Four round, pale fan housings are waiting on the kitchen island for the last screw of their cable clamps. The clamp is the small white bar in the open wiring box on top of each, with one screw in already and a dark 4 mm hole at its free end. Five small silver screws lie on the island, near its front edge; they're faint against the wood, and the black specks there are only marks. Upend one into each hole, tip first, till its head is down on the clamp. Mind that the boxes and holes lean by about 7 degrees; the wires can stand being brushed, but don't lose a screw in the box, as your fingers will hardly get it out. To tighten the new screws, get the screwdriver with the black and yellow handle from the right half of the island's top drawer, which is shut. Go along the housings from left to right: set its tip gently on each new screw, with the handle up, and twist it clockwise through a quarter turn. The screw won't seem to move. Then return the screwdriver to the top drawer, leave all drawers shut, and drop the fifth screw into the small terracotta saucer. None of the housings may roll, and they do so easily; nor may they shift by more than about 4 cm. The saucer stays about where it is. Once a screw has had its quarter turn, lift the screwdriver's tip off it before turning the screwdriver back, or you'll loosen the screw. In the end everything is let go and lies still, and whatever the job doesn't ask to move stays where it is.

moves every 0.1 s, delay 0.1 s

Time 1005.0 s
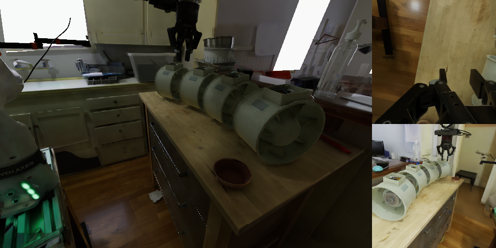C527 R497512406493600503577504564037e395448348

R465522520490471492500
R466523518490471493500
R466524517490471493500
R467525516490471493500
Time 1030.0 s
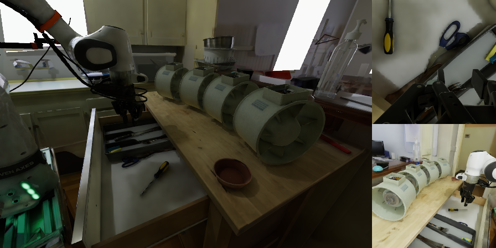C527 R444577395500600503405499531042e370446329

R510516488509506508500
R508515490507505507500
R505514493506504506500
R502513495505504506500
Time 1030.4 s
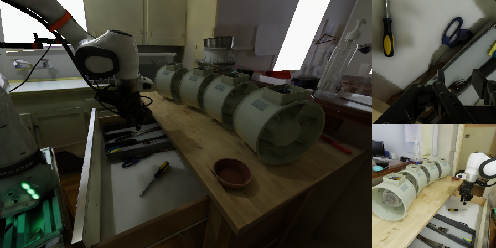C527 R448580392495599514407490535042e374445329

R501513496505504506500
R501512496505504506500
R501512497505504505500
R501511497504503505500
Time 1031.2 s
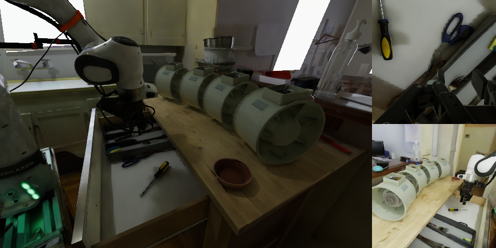C527 R451583390491597524409482538042e378445329

R497506501500501503500
R497506500499502503500
R498505500
R499504500
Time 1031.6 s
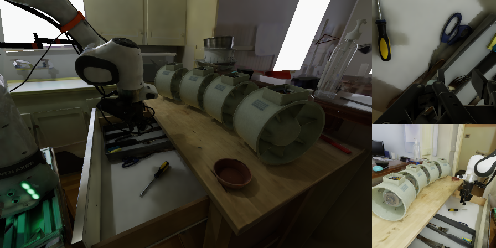C527 R450583390490597524409481538042e378445329

hold
R501499502
R501498502
R500498502
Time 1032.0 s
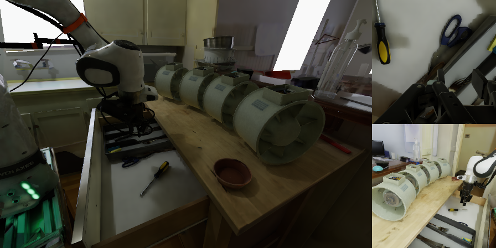C527 R450585390489597523410481539042e379445331

R499499501
R498499500
R498499500
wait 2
R499500500e500500499
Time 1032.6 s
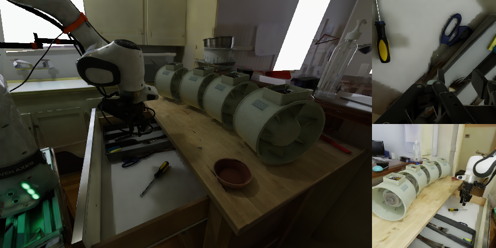C527 R450584390489597523410481539042e379445331

R498502500501500501500e502500501
R495506502503499503500e506500503
R493511504504499505500e512500507
R491516505505498506500e518500511
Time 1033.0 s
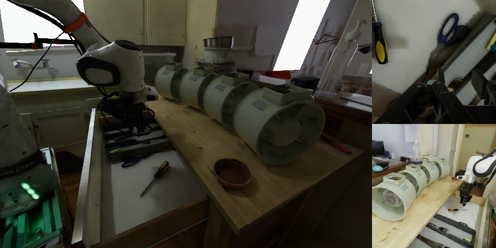C527 R449585391487596525411478540042e380445331

R491521505506498506500e523501516
R491525505506498506500e526501521
R492528504507498506500e528502526
R494530502507498505500e530504530
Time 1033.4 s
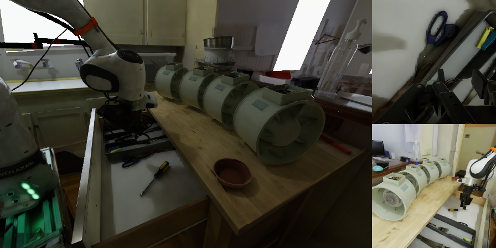C527 R445590393480593531413469538042e385445335

R497532499506499504500e529505535
R500533497505500502500e528507539
R504534494505501499500e526508542
R508534491504501496500e523510545
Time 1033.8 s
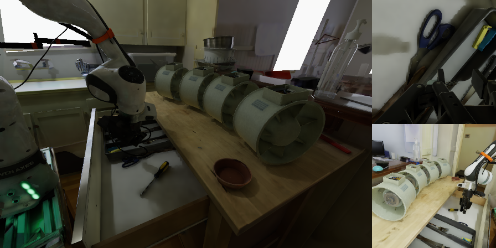C527 R442596395476589538415462537042e391446342

R513534488503501494500e520512548
R519532484501501490500e515513551
R525529481499501487500e509515553
R531526477497501484500e504516553
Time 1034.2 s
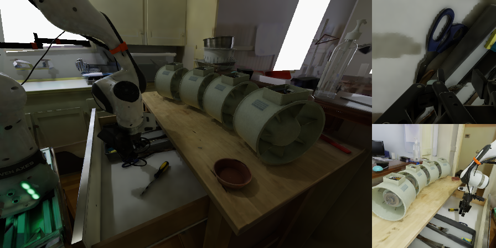C527 R444605394482587546415463538042e397449355

R535522474495501482500e500517553
R539518472494500480500e496518551
R541513471493500478500e493518549
R542508471492499477500e489518546
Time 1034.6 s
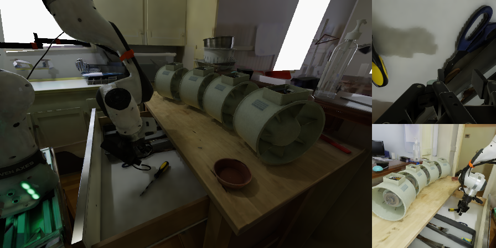C527 R454611391499589546412478542042e397453368

R542502472491499477500e487518542
R541498473491498478500e485517538
R538494475491498480500e485516534
R534492476491498482500e485514529
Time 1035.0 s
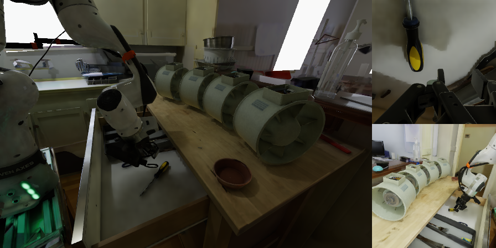C527 R466611387519588542410499543042e394457378

R529492477492499484500e487512524
R522493479493499487500e489510518
R515495481494499490500e492507513
R508497482494499494500e495504508
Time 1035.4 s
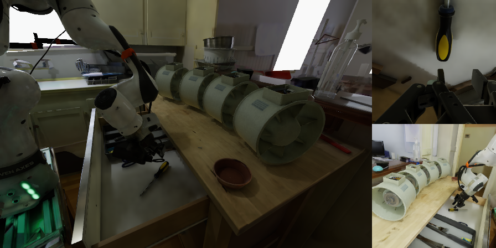C527 R475608385532586539410514542042e390460385

R503498484495499496500
R501499485496500498500
R500499485496500498500
R500499485496500498500
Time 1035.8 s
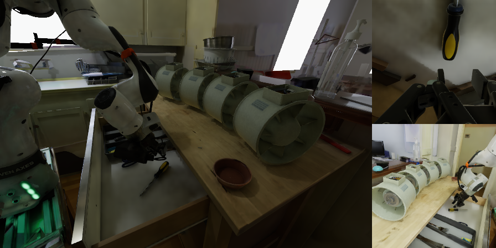C527 R476608385534586538410517541042e389462386

R500499485496500498500
R499500486497500499500
R497501489
R496501493
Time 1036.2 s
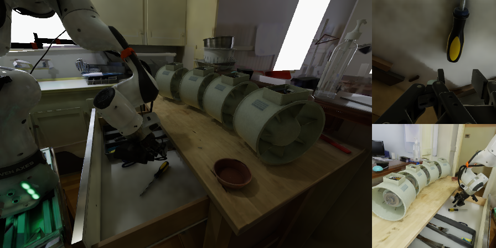C527 R477607382535586537411519541042e389462387

R496501496
R498500499
hold
hold
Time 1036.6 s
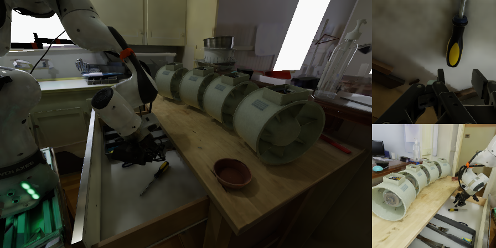C527 R476608380535587536411519540042e389462387

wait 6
R501504501
R501509501
R503521502
R505530502e508535538
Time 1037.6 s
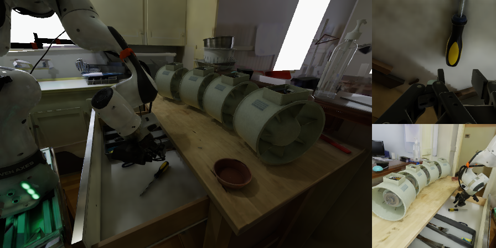C527 R476608381535587536411519541042e389462387

R507530501e506538541
R510531499498500500500
R511531499
R511529500
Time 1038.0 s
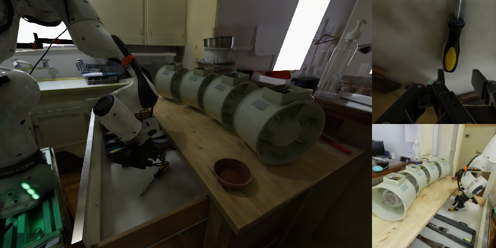C527 R476613383535586537411519541042e390467393

R510525499
R509522499e504533528
R508520499e502532526
R507520500
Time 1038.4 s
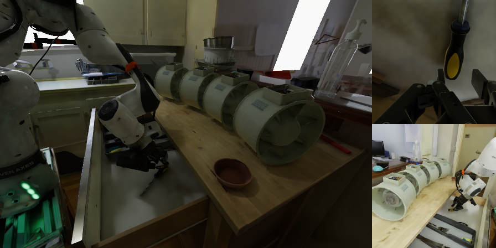C527 R478618383536586536411520541042e391473398

R507521500
R506521501
R506520500
R505518499
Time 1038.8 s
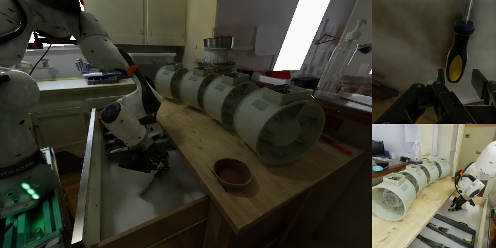C527 R479620384536586535411521540042e391477402

R504516498e504522515
R503514497e504519513
R503513497
R502512497
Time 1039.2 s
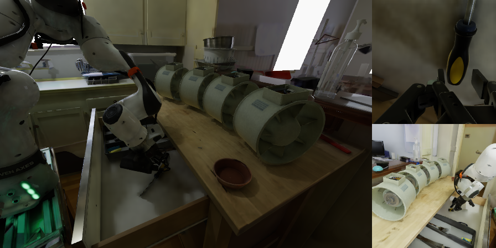C527 R480621385536586535411521540042e391479403

R502512497
R502511497
R502508497
R501505498
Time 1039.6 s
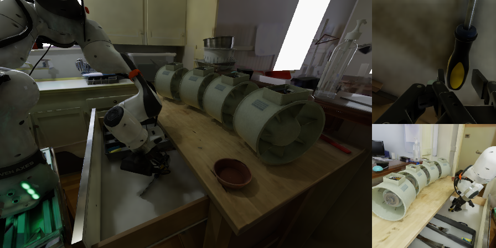C527 R480623384535587536411519541042e391481405

hold
hold
R500498502
R499497502
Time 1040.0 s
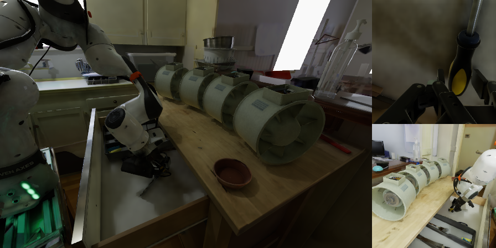C527 R480625384535587535411519541042e392484406

R499497501
R499497501
R499497501
R499497501
R499497501
R499497501
R499498500500500499460
R499498499500500499460
R499499498500500499460
R499499498500500500470
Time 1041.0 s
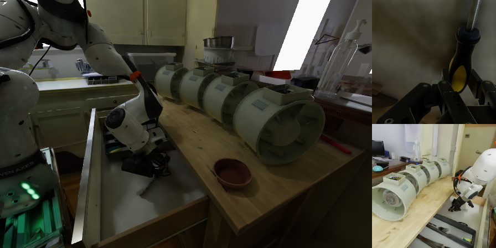C527 R480624385535587536411519542029e392483406

R499499498499500500474
R499499498499499500474
R499499499499499500474
hold
hold
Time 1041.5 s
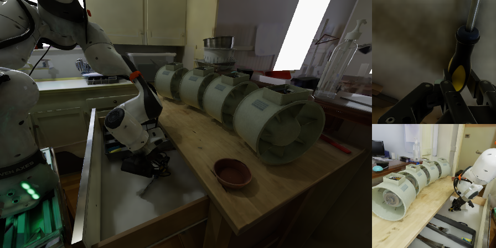C527 R480624384535587536411519542027e392483406

hold
hold
hold
hold
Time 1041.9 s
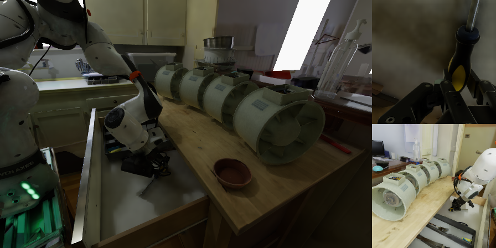C527 R480624384535587535411519541027e392482406

hold
hold
hold
R499496500
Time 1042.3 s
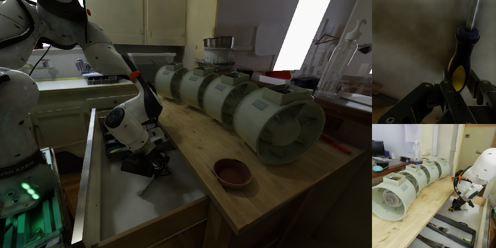C527 R480624384535587535411519541027e392482406

R497491499
R493484501501502502490
R488478505502503503490
R482473513502505508490
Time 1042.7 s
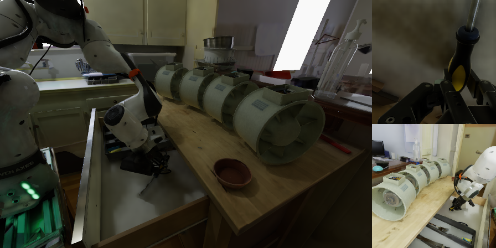C527 R480622383535587535411519540027e390480404

R476471520503506511490
R472473530503508515490
R469477536503509517490
R475484530503508514490
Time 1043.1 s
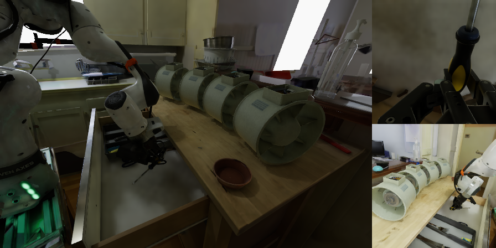C527 R474614388526591533411510544027e386470397

R474486531502507514490
R472488531500507515490
R475490527500506514490
R472490530498504513490
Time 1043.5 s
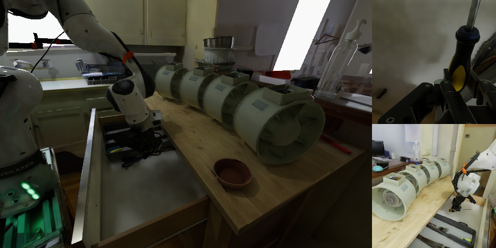C527 R466610397514594532412497548027e384462389

R470490532497503513490
R473491529497502512490
R471491531496499511490
R470491532496496510490
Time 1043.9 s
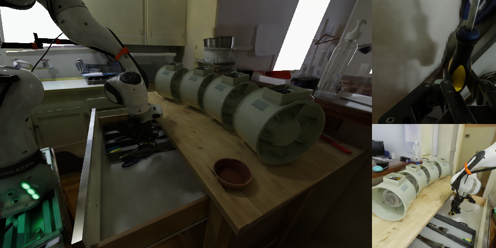C527 R457608406502596528413488547027e381458383

R474492528496496508490
R472493531497492508490
R469493533497489508490
R476495526497491507490
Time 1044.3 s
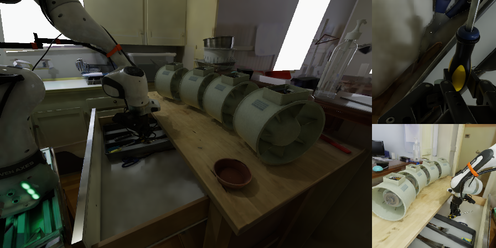C527 R449605414494597524409484540027e378456380

R476495526498489506490
R475495527498485505490
R473495529499481505490
R473494530499479504490
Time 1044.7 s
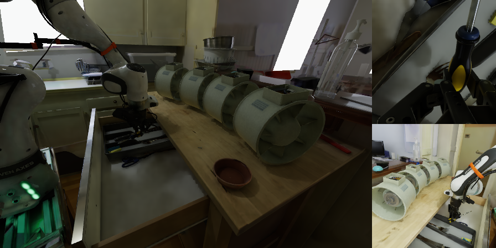C527 R442603422487597520405482525027e375456380

R474495529500477504490
R475496527501476503490
R476498525502476503490
R477498523502476503490
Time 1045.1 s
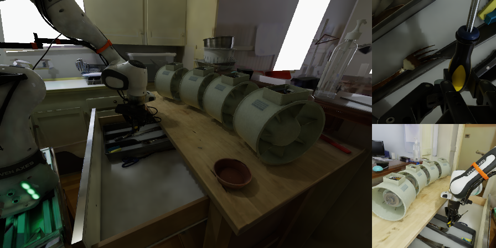C527 R436601430482597518402481501027e373456379

R478499522502476503490
R479499522502476503490
R480499521503476503490
R480500521503476503490
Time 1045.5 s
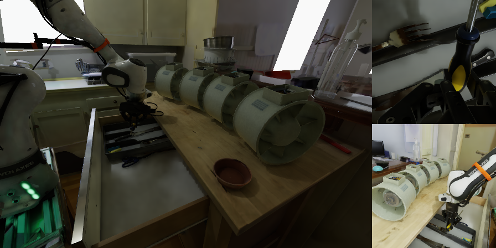C527 R430600436478596516405483475027e373456380

R481500520503475504490
R483501519503475504490
R484501518503476505490
R485502518503476505490
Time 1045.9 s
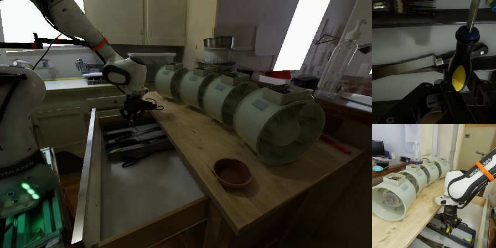C527 R425598443474595516414485450027e373456380

R486503517503476505490
R486504517502475504490
R486505517502475504490
R486507517502475504490
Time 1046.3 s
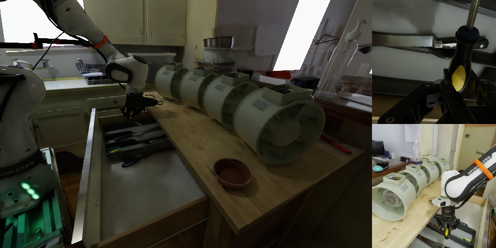C527 R422596449469594515430488429027e374457381

R487509517502475505490
R487510516502474505490
R488510516501474505490
R488511516501474505490
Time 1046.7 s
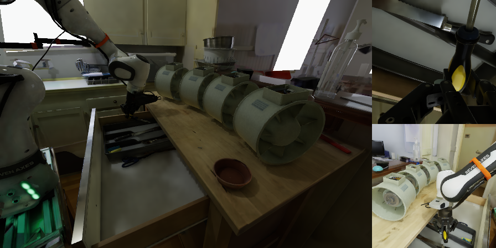C527 R419595455464592514451494413027e375458384

R488511516501475505490
R488512516501475506490
R488511514500476506490
R488510513500476506490
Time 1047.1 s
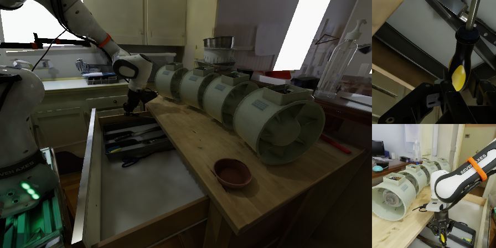C527 R416593461460591510475500403027e375461387

R488505508499477504490
R488499503498479502490
R489490496496481499490
R490482491496483497490
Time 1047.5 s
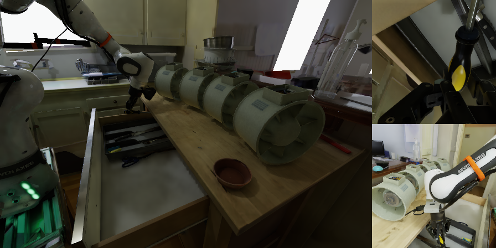C527 R416591464459591504498504400027e376462389

R491473487496486496490e500484478
R492466485496489495490e502479469
R496461486497492494490
R500459488498495493490
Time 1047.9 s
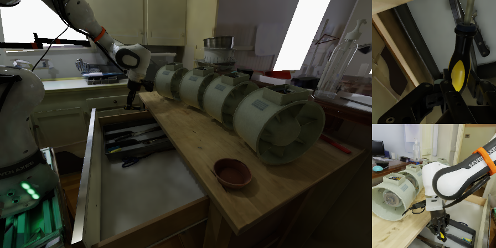C527 R417583463467594497515502401027e376458384

R505461491499498492490
R509465493499500492490
R513470496499502492490
R517473499499502491490
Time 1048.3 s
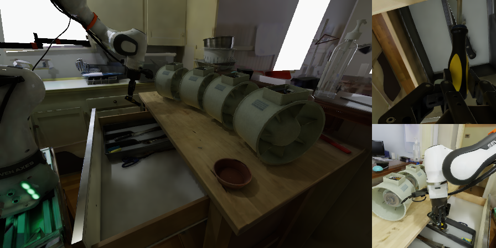C527 R422569461476597497521502402026e378453374

R523477502499503490490
R527478505499503489490
R530482507499503489490
R530485508499503490490
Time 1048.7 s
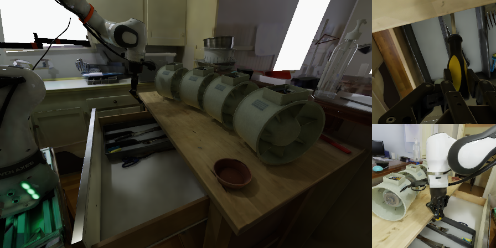C527 R430561461485599499522503402026e381450368

R522491508498503492490
R519494507498503492490
R517497507497503493490
R517498507497503493490
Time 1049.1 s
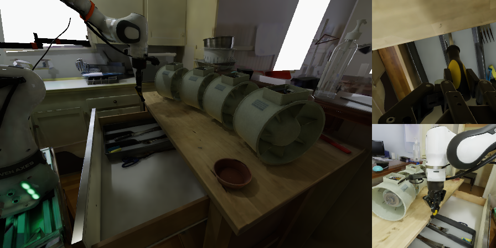C527 R437557462491600501522503402025e381450367

R516499508497503493490
R516501508497503493490
R516502507497503493490
R513504506497504494490
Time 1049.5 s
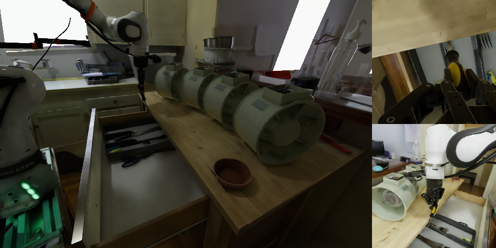C527 R440556463494600503522504403025e381450367

R513504506496504494490
R513505507496503494490
R512505506496503495490
R511506506496503495490
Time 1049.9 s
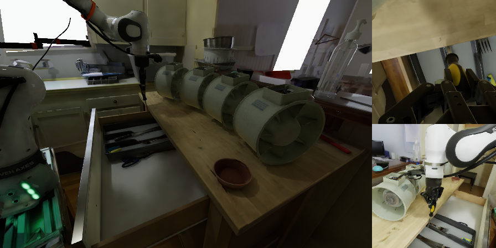C527 R442555463496600503522504402025e381450367

R510506506496503495490
R509506505496503495490
R508506505496503496490
R508506505496503496490
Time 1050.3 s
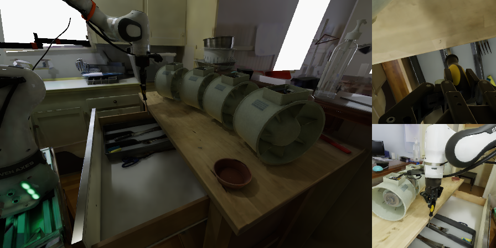C527 R443555464496600503521504402025e381450368

R508506505496503496490
R507506504496503496490
R505506503497502497490
R502506501497501499490
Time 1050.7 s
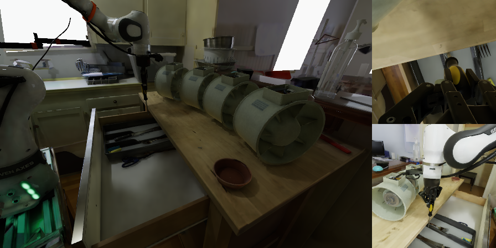C527 R445555465499600502520502402025e380451370

R499505499
R497503498
R495501497
R494499498
